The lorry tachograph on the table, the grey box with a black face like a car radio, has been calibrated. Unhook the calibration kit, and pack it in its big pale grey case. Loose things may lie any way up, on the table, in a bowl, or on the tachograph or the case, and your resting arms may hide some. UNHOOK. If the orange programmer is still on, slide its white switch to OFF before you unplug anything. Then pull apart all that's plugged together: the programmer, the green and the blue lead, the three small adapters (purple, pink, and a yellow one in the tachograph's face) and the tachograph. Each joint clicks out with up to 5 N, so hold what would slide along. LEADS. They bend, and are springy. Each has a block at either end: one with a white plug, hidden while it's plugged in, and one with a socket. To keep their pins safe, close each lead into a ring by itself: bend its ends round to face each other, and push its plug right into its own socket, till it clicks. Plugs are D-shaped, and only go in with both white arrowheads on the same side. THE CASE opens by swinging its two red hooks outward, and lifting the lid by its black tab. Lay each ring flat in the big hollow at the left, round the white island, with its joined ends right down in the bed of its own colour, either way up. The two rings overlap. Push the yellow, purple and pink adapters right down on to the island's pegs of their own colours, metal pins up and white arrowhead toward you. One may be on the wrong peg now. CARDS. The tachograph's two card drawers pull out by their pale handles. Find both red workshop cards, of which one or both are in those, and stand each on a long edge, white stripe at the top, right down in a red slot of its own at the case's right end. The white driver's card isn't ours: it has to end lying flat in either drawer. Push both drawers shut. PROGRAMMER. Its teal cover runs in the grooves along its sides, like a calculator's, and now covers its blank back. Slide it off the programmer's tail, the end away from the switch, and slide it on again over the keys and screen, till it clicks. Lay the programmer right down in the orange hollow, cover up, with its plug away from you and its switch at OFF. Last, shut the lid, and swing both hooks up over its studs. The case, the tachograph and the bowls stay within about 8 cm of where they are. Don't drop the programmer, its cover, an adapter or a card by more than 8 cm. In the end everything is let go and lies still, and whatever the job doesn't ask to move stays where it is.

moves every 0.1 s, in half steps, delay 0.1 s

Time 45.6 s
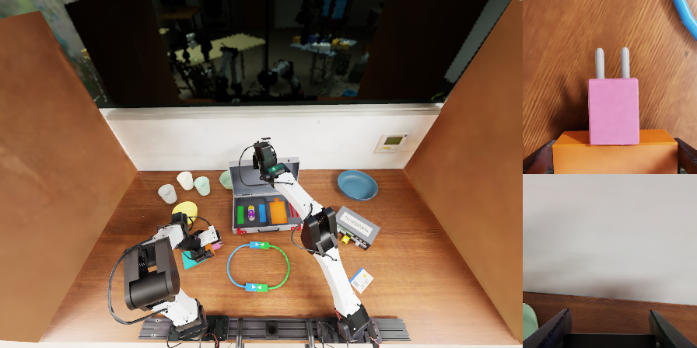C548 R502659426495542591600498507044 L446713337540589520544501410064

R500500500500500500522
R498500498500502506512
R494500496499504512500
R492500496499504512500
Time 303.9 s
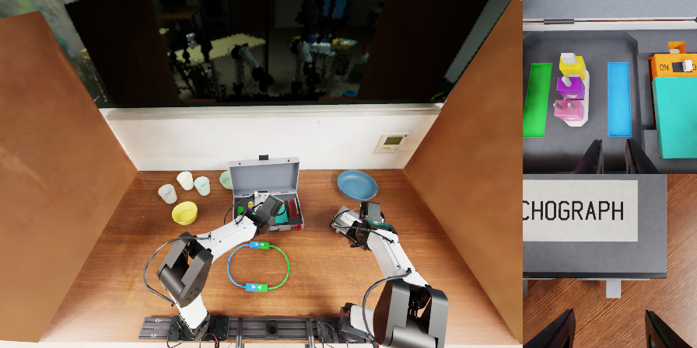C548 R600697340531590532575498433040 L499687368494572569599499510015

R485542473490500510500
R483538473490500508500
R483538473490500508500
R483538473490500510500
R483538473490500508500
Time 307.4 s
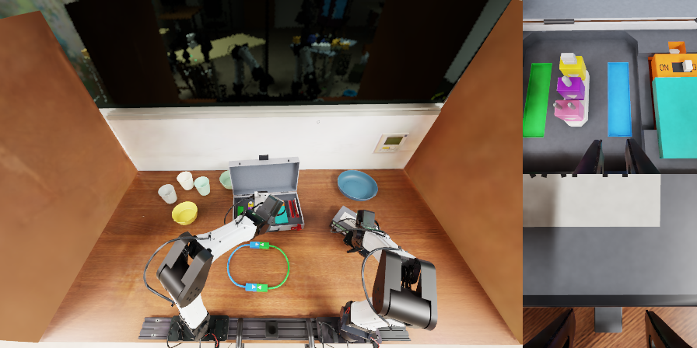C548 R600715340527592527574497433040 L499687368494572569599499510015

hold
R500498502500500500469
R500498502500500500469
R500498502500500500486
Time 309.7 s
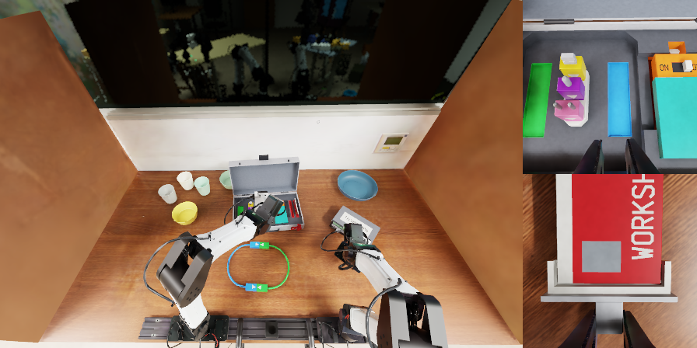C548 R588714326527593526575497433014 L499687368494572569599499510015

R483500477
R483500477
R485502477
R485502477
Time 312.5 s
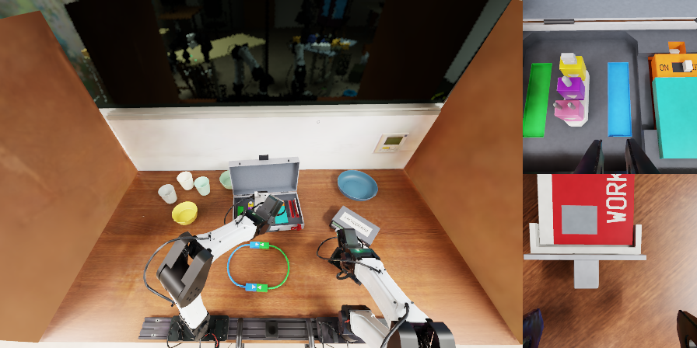C548 R583709317527594520573493432077 L499687368494572569599499510015

R560426591474492535500
R560452595474488539500
R554470595480484539500
R527508565491484528500
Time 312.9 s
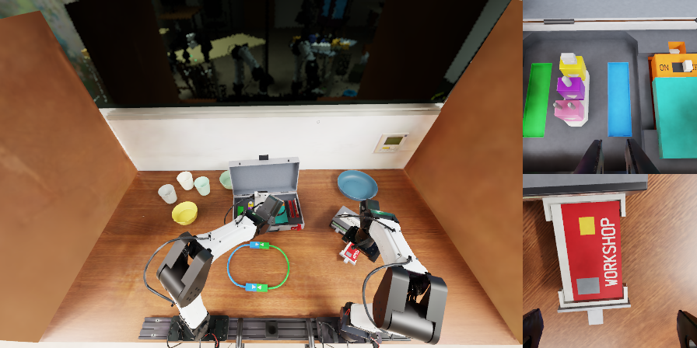C548 R594698329513599502571492430078 L499687368494572569599499510015

R510536545501486518500
R495532522503488512500
R495520512504492510500
R496514506502496508500
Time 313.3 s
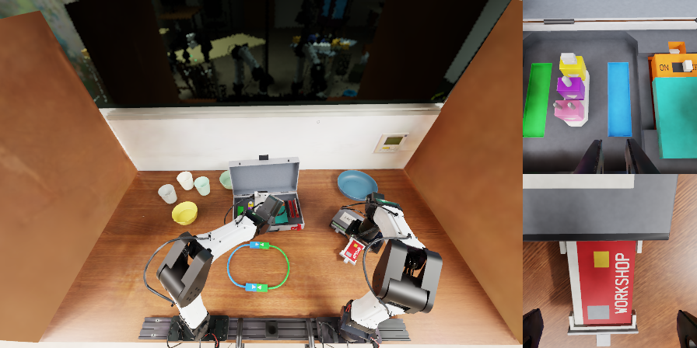C548 R597701335506600499574495433078 L499687368494572569599499510015

R498510506502496508500
R498510506502498506500
R498510506502498506500
R498508504500498506500
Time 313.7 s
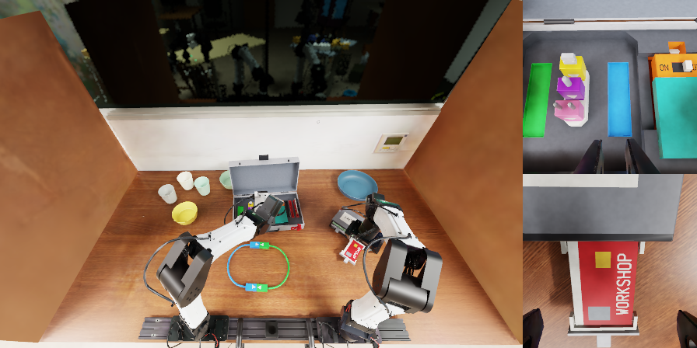C548 R597701335505600499575496434078 L499687368494572569599499510015

R498506502
hold
hold
hold
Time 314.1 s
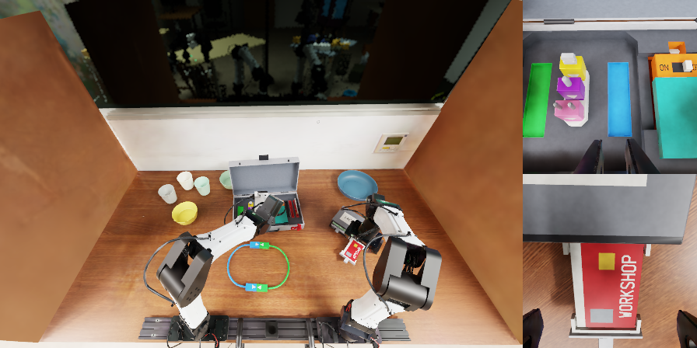C548 R596702335502600499575497434078 L499687368494572569599499510015

hold
hold
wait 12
R496516498
R492532496500502500500
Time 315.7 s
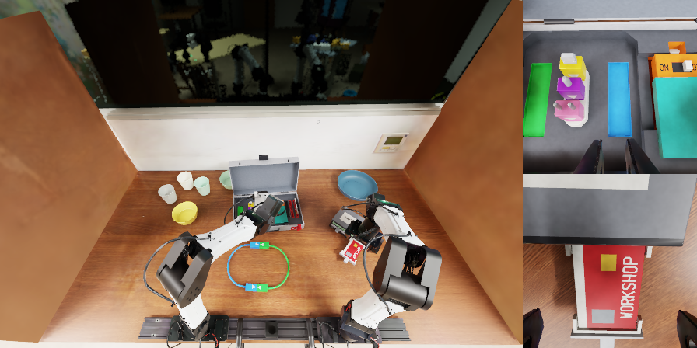C548 R596702336502600499575498434078 L499687368494572569599499510015

R492532494
R487542481494504502500
R487544485496504502500
R487546483494504502500
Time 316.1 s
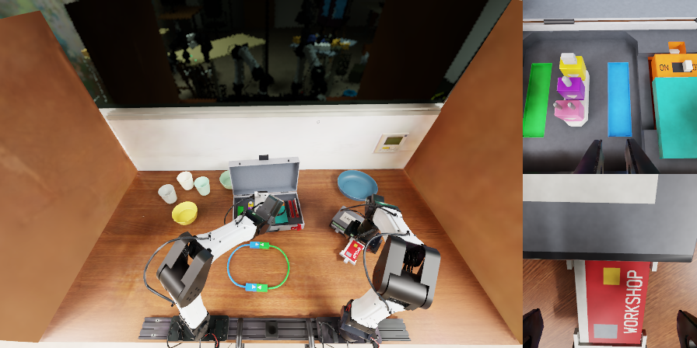C548 R597705337503600502575499434078 L499687368494572569599499510015

R487536481494502504500
R489532483494502502500
R489530485
R489532485
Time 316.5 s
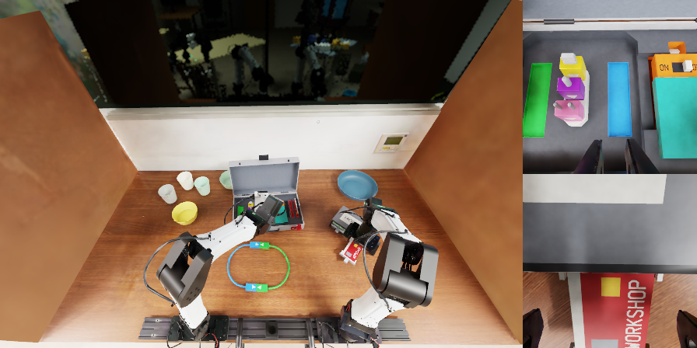C548 R597709337503600502575499434078 L499687368494572569599499510015

R489534483494502502500
R489534483494502502500
R489530483494502502500
R489524483494502502500
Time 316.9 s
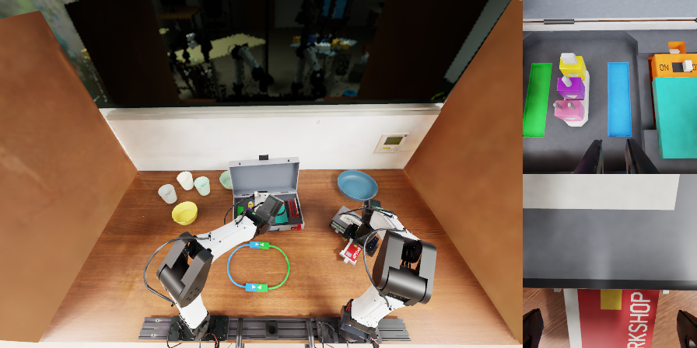C548 R597712337503600502575499434078 L499687368494572569599499510015

R489518483
R489516483
R489516485
R491516486
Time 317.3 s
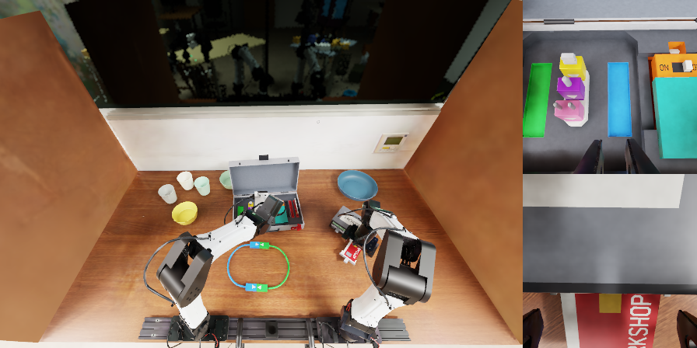C548 R596713336503600501575498434078 L499687368494572569599499510015

R493512488
R494506494
R496502498
hold
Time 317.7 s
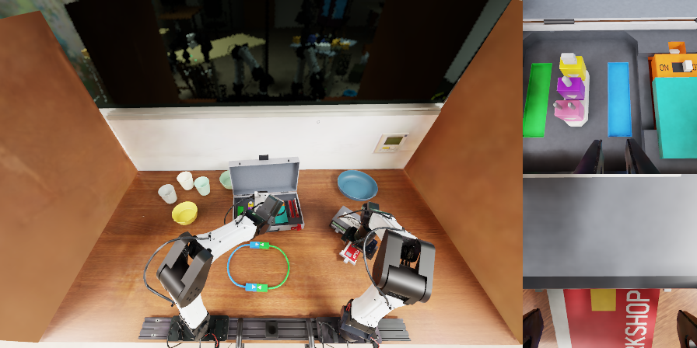C548 R596714334502600499574498433078 L499687368494572569599499510015

hold
hold
R500500500500500500473
R500500500500500500473
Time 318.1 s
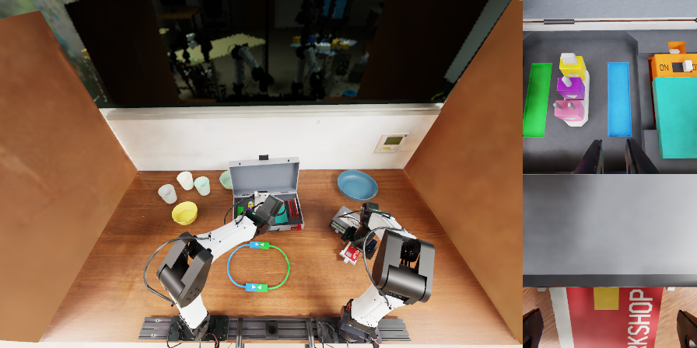C548 R595714335502600499574498433071 L499687368494572569599499510015

R500500500500500500487
hold
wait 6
R498474500 L502484492496500496507
R498446500 L505468484490502490507
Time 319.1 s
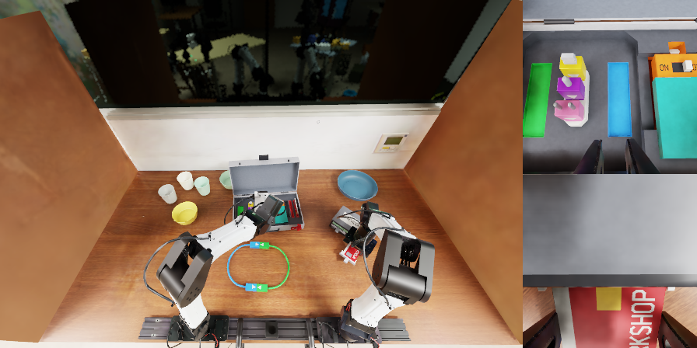C548 R595714335502600499574498433054 L499687367493572569599499510016

R475428513506496510500 L511448480491502482500
R453418524509492518500 L523426489495502472500
R422422552519488531500 L525420489495502468500
R395428565524486541500 L525426487491502468500
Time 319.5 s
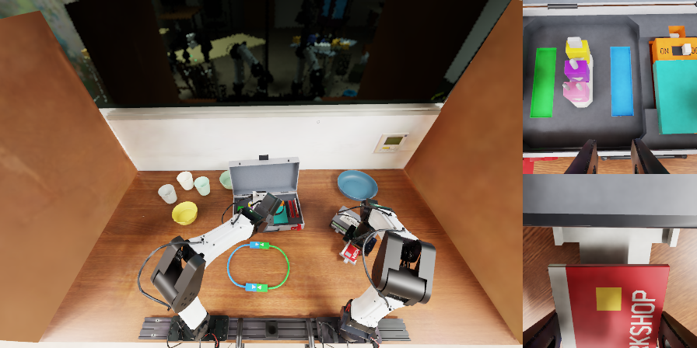C548 R591708334497600494576499435054 L498683363497577563600497509021

R377434564524484549500 L525432485489502467500
R369438560520484555500 L525432485491502468500
R367440560517484557500 L525432483491504468500
R365444558515484559500 L525430481491504468500
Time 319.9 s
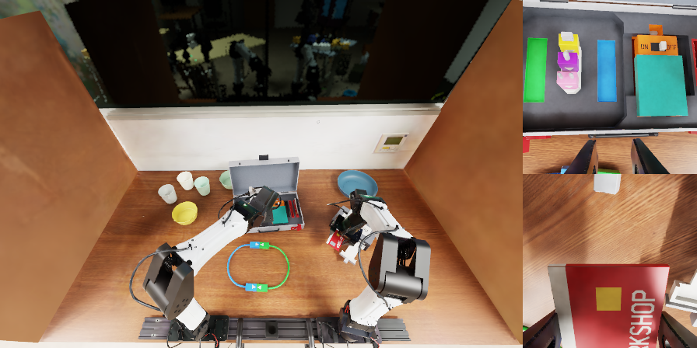C548 R573700342476597502580521444054 L499675360506581558599486509021

R363444554513482561500 L523430481489504469500
R363440554513482563500 L523430479489504469500
R363436554513482563500 L525432481489504467500
R363436552513482563500 L527434481489504467500
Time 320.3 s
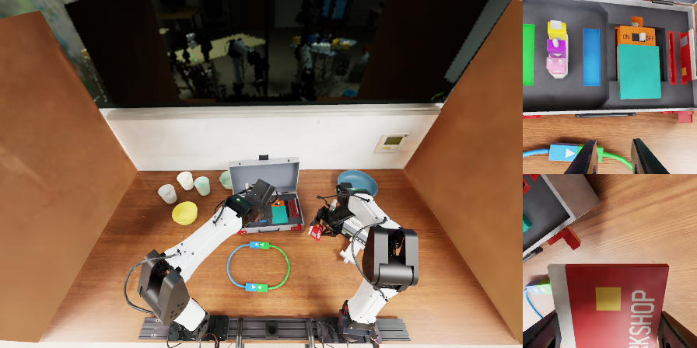C548 R552695349451587502577544453054 L500667356515584552597476509021

R363432552513482563500 L528454493491502472500
R365430554511482563500 L528476503495502478500
R367428552511482565500 L524496509497502486500
R368426550511482565500 L523506513498502490500
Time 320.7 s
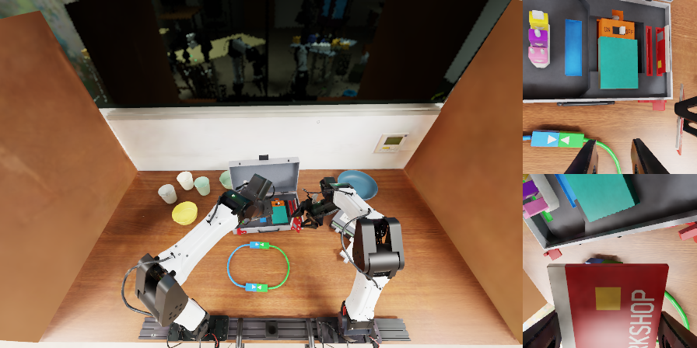C548 R531690357429571499566566464054 L502662355524584549594467510021

R370424544509482564500 L521516515496500492500
R370422542507480564500 L517526515494500496500
R413436526502486548500 L514530511492500498500
R455450510495492532500 L510526506492500498500
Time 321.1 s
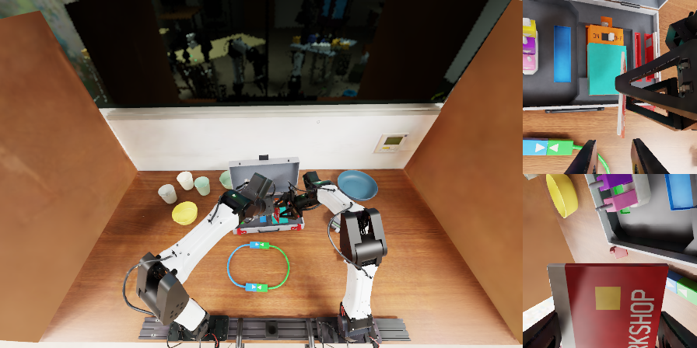C548 R511684365413549496549584475054 L504662357527582550593464509021

R488458503495496518500 L508520502494500498500
R496462510501498514500 L508520502494500498500
R498468510503498512500 L506522500492500500500
R498472510504498510500 L506522500492500500500
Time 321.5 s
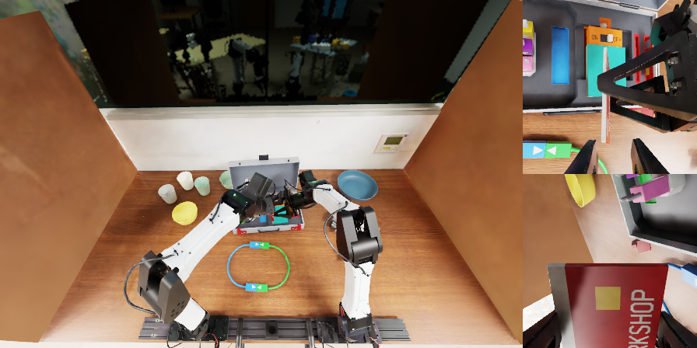C548 R507681365410543493543586473054 L504662358528582551593463509021

R500478508504500508500 L506520500494500500500
R500486504 L504512500
R500494500 L500506498
L500504500
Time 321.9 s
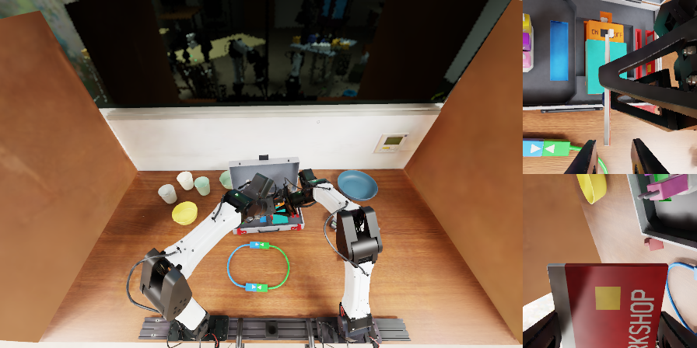C548 R507678365408540493540588474054 L505664358528583548592463510021

L500504500
hold
hold
hold
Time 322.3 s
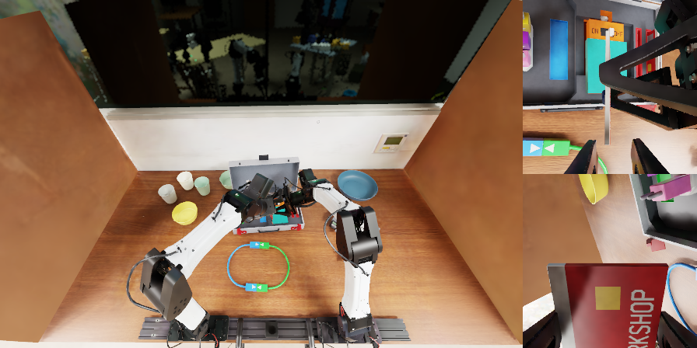C548 R506678366408539493540588475054 L505665358528583548592463510021

hold
L500508506
L500514510502502502500
L497520512
L499522512502504504500
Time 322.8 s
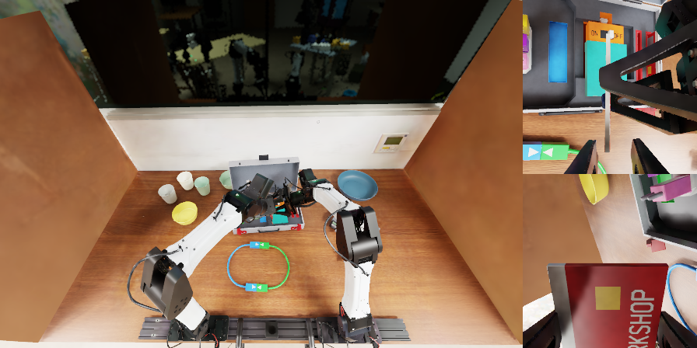C548 R506678366408539493539588475054 L505666359528583549592463510021

L501518512
L504516510502506504500
L502514508
L504514508
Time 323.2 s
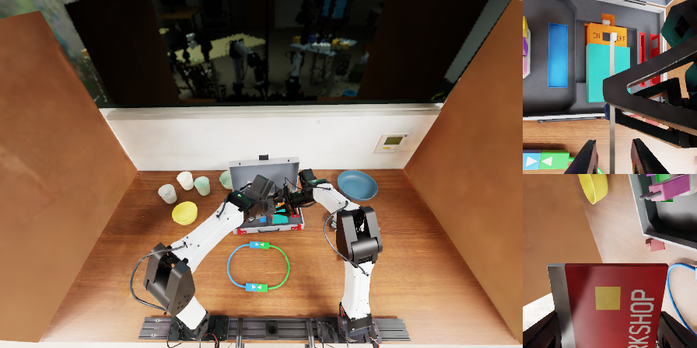C548 R506678365408539493540588474054 L506669361528583549592463510021

L504514506
L504514506
L502508504
L500504502
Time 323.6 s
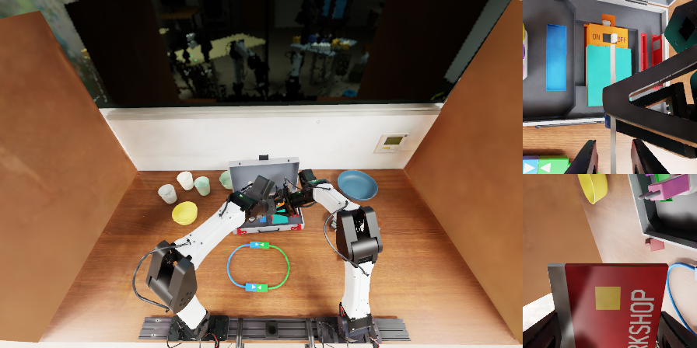C548 R506679365408539493540588474054 L506671362528583549593463510021

hold
hold
hold
hold
hold
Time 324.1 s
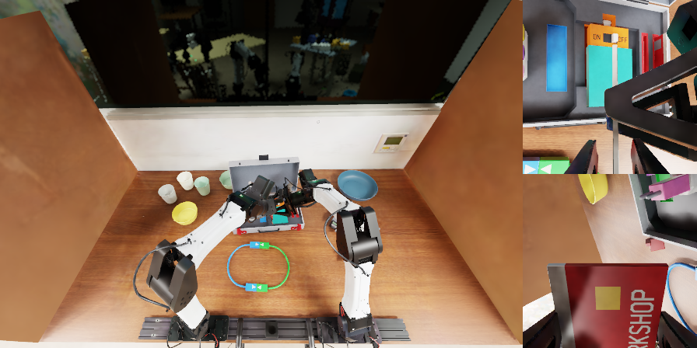C548 R507678365408539493540588475054 L506672362527583549593464509021

L500500500500502500479
L502500500500500500479
L502500500500500500495
L500500498
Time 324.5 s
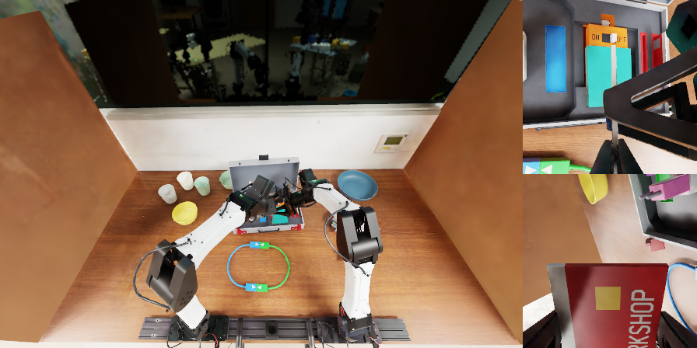C548 R507678365408539493540588475054 L506672363528583549593464508003

hold
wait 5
R500500500500500500524
R500500500500500500524
R500500500500500500513
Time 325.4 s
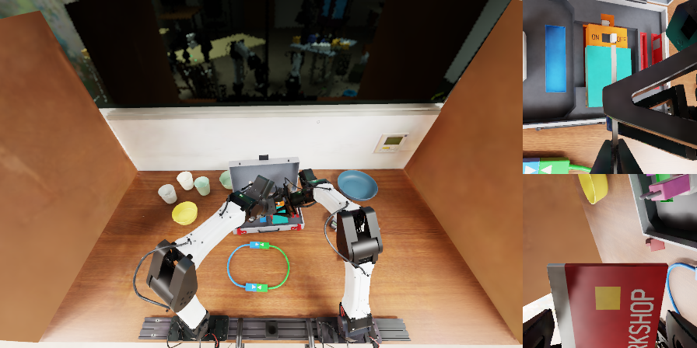C548 R507678365408539493540588475071 L506672363528583549593464508003

hold
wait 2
R518494503
R538486504
R552478510
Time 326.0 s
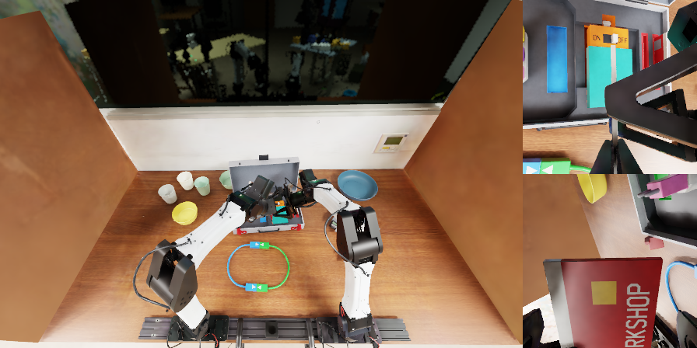C548 R508678364409540492540587471077 L506672363528583549593464508003

R555468523514498503500
R566490495517506483500 L519508513502500506499
R578520467518514463500 L537516526505498512499
R591538436511524444500 L554520539509498518499
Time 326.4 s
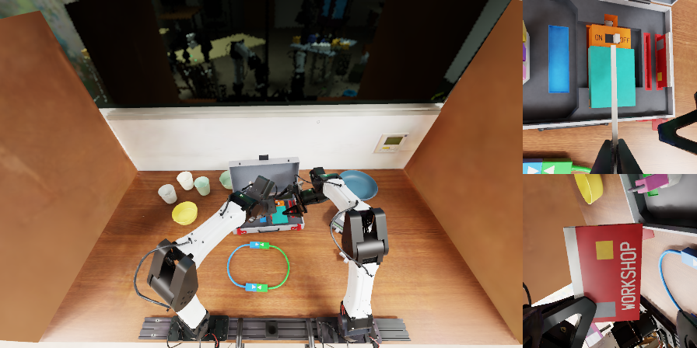C548 R518675363410544495543585471077 L507674363525584548594466509003

R597536432509528434500 L562506545513496517499
R603542435505532430500 L560492551517494517499
R609554437501536430500 L558490553517492515499
R613560435499538428500 L558494553517492517499
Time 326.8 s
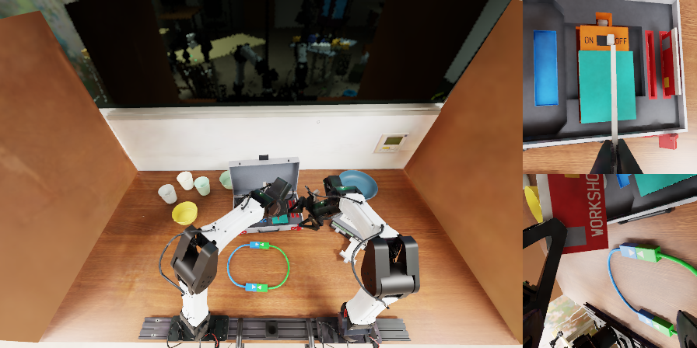C548 R532678350428568510563571470077 L516680368515585550597479507003

R615558435497538428500 L558496553517490517499
R619554435499538426500 L560498553517490515499
R621552435499540426500 L560496553519490515499
R625550432497542426500 L558498551517490515499
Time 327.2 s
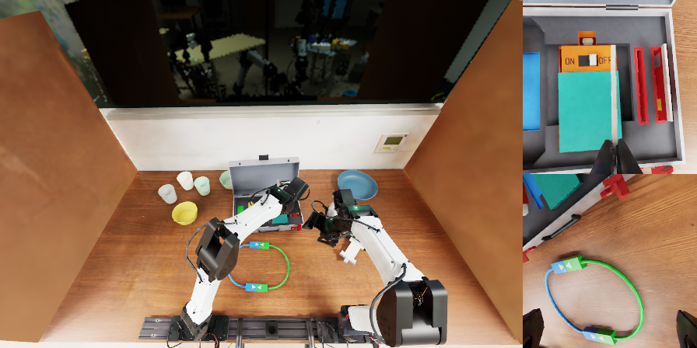C548 R548684337458588523578548460077 L525684374504584553599491506002

R625548430497542426500 L558500549517490515499
R626546424497542426500 L548506542518492509499
R628544422495542424500 L537510534516492505499
R615548437495536432500 L521510523512494501499
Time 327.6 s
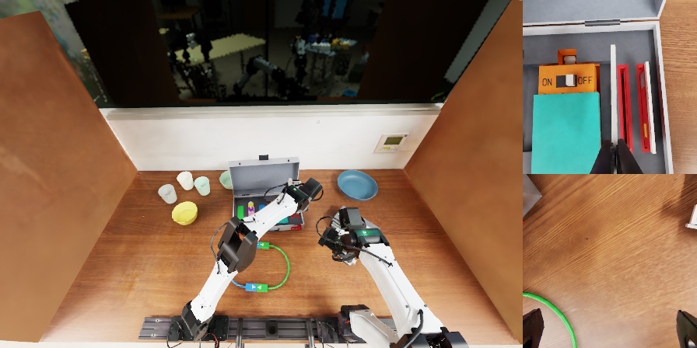C548 R565690325494595530581522446077 L533689379495582557600501507002

R602552453497530442500 L517508519512494497499
R577558479496522458500 L515512515510494494499
R556558499495514474500 L510526506506496496499
R536540502493508484500 L504528498
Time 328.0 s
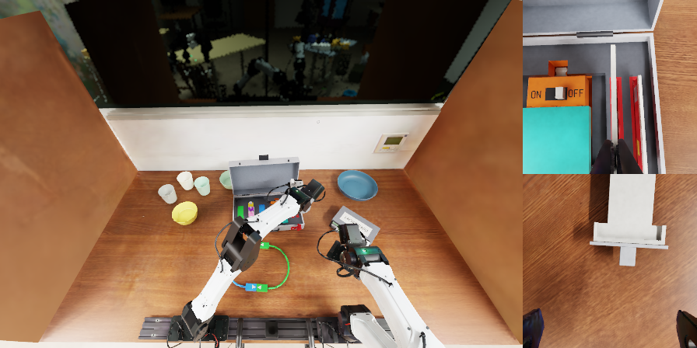C548 R577699319521593531577504436077 L535691382494579561600501509002

R524526493489504487500 L504520496
R516512495492502490500 L506504500
R514510497492502492500 L508498500
R514510495492500492500 L508500500
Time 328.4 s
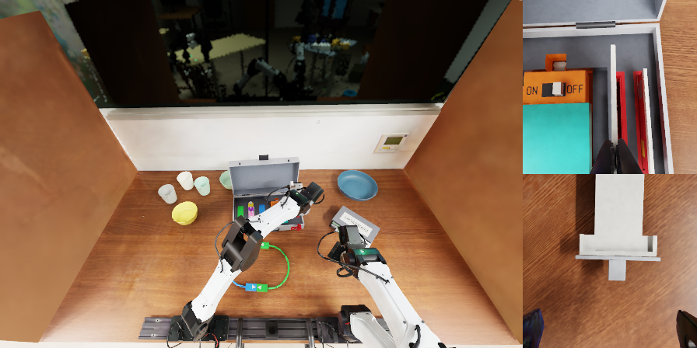C548 R580702320524592530575502434077 L535694382493579560600502509002

R512510495492500492500 L508500500
R510508496494500494500 L506500500
R508506498
R504504498
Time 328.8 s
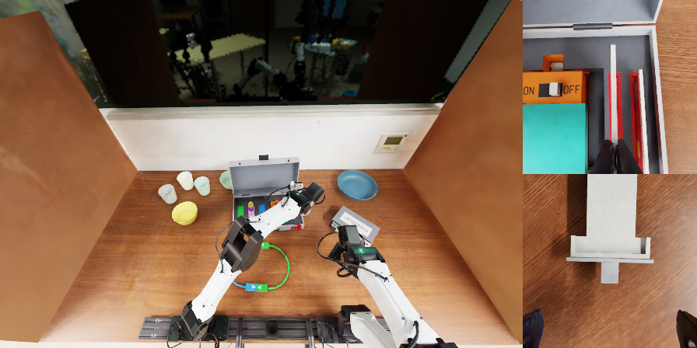C548 R581703319527592528575498434077 L535693382494579561600500509002

hold
hold
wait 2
L500508500
L500514498
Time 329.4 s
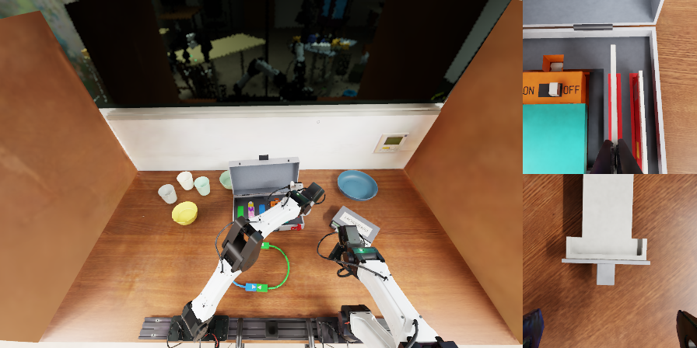C548 R581703319528592527575497434077 L536693382494579562599500510002

L498514496
L498516494
L500514496
L498512496
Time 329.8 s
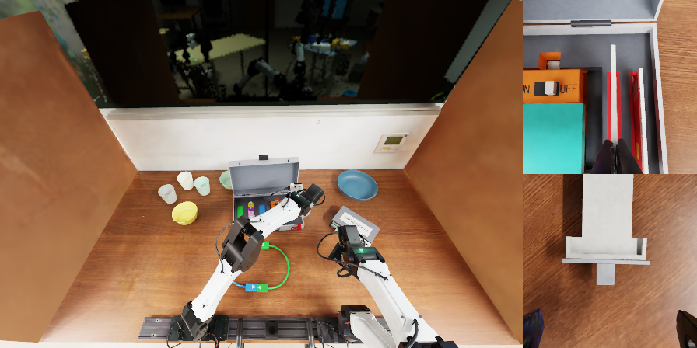C548 R581703319528592527575497434077 L536695382494578562599500510002

L496510496
L498506496
L498504498
hold
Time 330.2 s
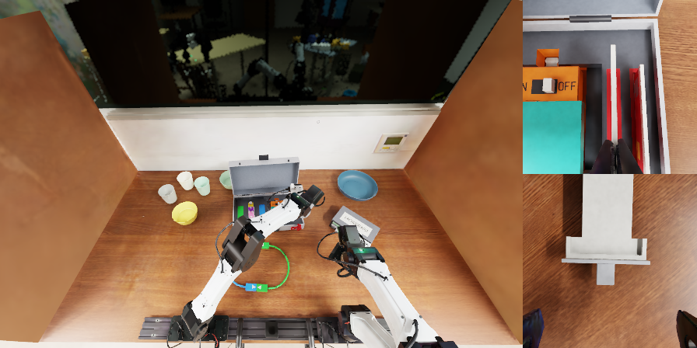C548 R581703319528592527575497434077 L536697382494579562600500510002

L498506498
L500506498
L500508498
L500510500
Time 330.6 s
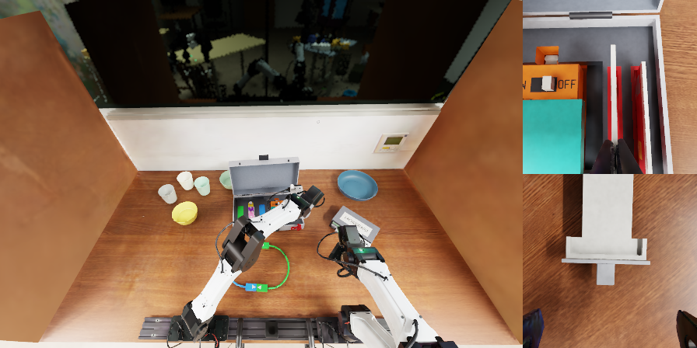C548 R581703319528592527575497434077 L536698381494579561600500510002

L500510500
L498512498
L498510498
L498508498
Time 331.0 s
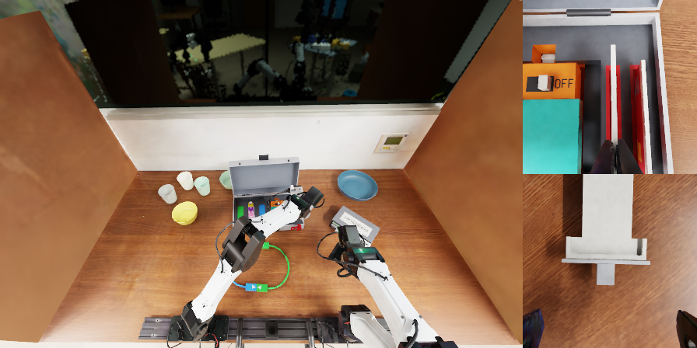C548 R581703319528592527575497434077 L536699381494578562600500510002

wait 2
L498502504
L498502506
L500502508
L500502510
L499504512
